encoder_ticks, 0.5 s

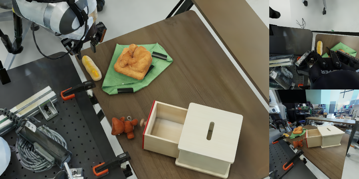R joints 27 17 5 -148 -8 164 119, 366 245 68, 0 1 -100, 98 17 0, 46. Camera 179 -639 1265, 20 50 -85, 93 -36 1
2357,2239,2101,368,1955,3913,3407,46

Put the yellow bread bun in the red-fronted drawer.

2395,2346,2057,401,1932,3984,3417,47
